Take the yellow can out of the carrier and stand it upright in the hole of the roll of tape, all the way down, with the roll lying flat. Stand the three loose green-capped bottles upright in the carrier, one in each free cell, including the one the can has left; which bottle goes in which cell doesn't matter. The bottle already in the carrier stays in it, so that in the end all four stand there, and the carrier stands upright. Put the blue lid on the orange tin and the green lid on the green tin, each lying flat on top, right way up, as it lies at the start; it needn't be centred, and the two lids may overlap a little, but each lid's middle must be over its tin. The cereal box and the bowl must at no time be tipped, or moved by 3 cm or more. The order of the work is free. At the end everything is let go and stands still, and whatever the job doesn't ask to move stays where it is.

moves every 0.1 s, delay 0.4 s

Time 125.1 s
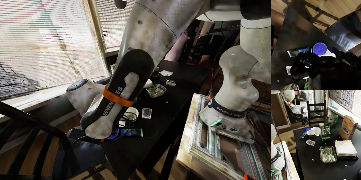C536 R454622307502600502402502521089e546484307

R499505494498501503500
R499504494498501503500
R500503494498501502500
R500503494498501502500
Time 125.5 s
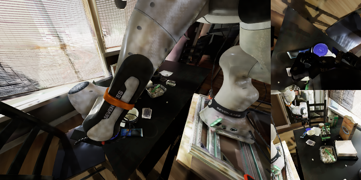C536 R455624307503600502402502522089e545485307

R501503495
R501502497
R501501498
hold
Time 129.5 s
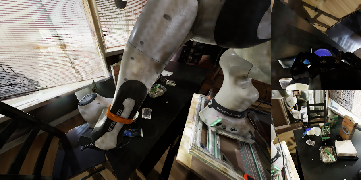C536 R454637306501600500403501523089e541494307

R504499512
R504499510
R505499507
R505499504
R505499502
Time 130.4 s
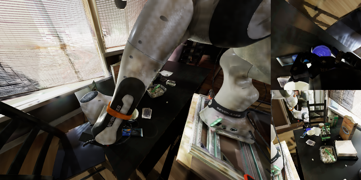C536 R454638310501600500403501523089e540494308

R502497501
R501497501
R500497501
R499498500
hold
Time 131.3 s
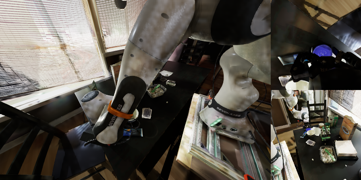C536 R455637310501600500403501523089e541493308

hold
R499502500
R500502500
R500502500
R500502500
hold
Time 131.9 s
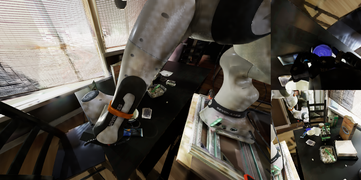C536 R455637310501600500403501523089e541492308

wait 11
R498500500500500500472
R498500500500500500472
R499500500500500500476
R499500500500500500479
R499500500500500500479
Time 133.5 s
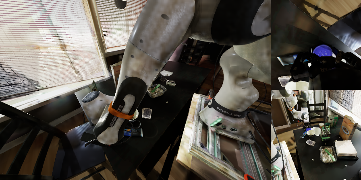C536 R456637310501600501403501523084e541493308

R499500500500500500479
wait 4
R498486501
R498471503
R493461510
R492453517
R487448529
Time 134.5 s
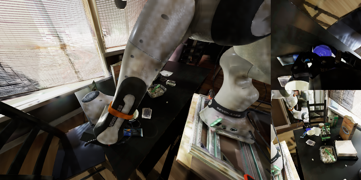C536 R454637310500600501403500523082e541492308

R482447538499499497490
R477449546499499497490
R473453550499499497490
R475460546499499497490
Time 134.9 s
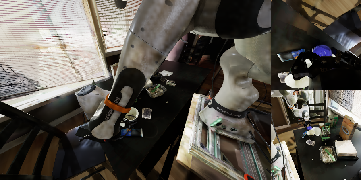C536 R449627314498600501403498523082e542489310

R477467540499499497490
R479473535499499497490
R478478534500498497490
R476482535500498497490
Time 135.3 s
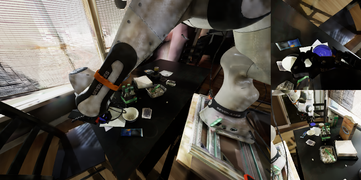C536 R440613328498600501403498524082e543487315

R475484536500499497490
R482490527500499497490
R483493526
R484495524500499497490
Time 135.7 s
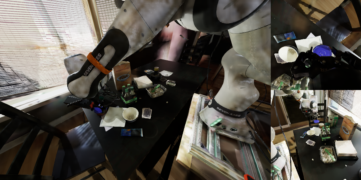C536 R433604339498600501403498523082e542489321

R484496524
R488497519
R491503516
R494508512
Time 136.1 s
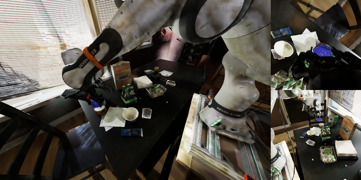C536 R428601346498600501403498523082e539494324

R496510510
R497510510
R498508510
R498507510
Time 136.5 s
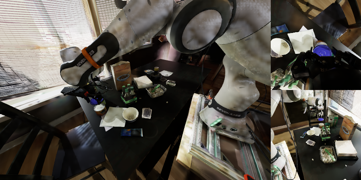C536 R424602351499600501403498523082e537500327

R499505509
R500504507
R501503505
R502501504
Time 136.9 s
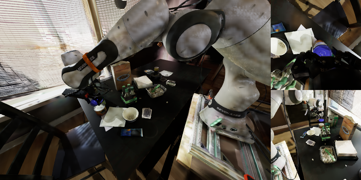C536 R422606352499600502403499523082e536504328

R503500504
R504498504
R504498504
R504497504
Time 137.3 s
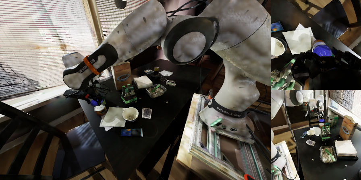C536 R422607353499600502403498523082e535506328

R504497504
R503498504
R501499502
hold
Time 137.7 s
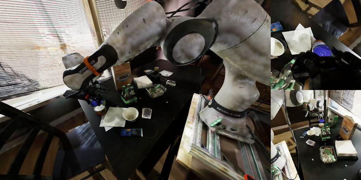C536 R422607353499600502403499523082e535507328

hold
hold
hold
hold
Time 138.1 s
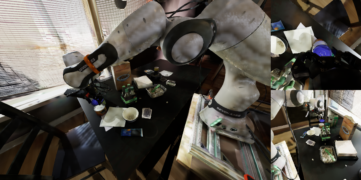C536 R423606354501600501403501523082e535507329

R499509497
R499518494
R498518494
R497521496
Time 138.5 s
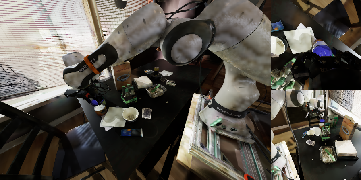C536 R423608353501600500403501522082e535508329

R496520499
R495519500
R494517500
R493514501501501503490
R492512501501501504490
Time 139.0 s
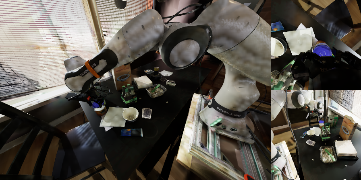C536 R424614352503600500402503522082e534511329

R492511501500501504490
R493508501500501503490
R493508500500501503490
R493509500500501503490
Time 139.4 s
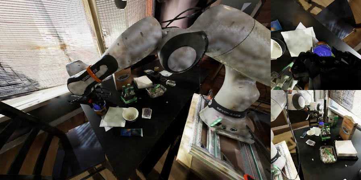C536 R424618352503600500402503521082e534514329

R493507500500501503490
R493505501500501503490
R493503501500502504490
R493502501500502504490
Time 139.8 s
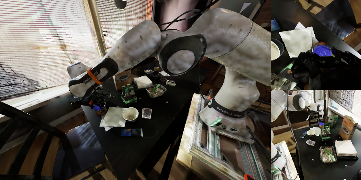C536 R424620352504600500402503521082e533516329

R493501500500502503490
R494501500500501503490
R496501500
R497501499
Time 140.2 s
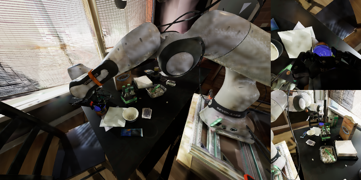C536 R423621352503600500402503521082e533516330

hold
hold
hold
R502500499
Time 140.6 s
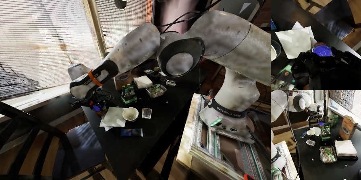C536 R422621353501600501402500521082e533517330

R502500499
hold
hold
hold
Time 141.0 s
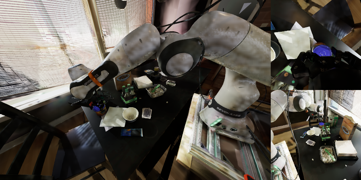C536 R422621352500600501402500522082e533517330

hold
hold
hold
hold
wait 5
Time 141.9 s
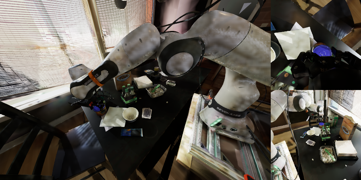C536 R422621352500600500403500522082e533516330

hold
R499499500500500500514
R499499500500500500507
R499499500500500500507
hold
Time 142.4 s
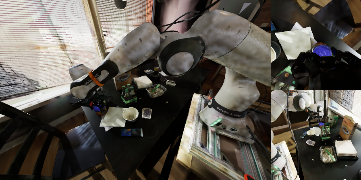C536 R422622352501600500403500523082e533516330

hold
hold
hold
hold
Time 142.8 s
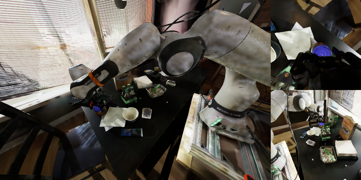C536 R422621352500600500403500522089e533516329

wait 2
R500489501
R500480501
R501463501
R505450500
R512439499
R518432498
R525430497500500497500
R529431497501500496500
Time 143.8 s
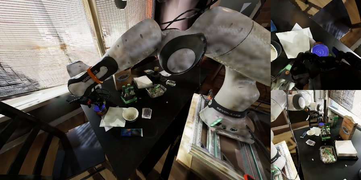C536 R420611352498600500403498523089e534510329

R528454498501499496500
R523476499501499496500
R519496500501499496500
R514506502502499497500
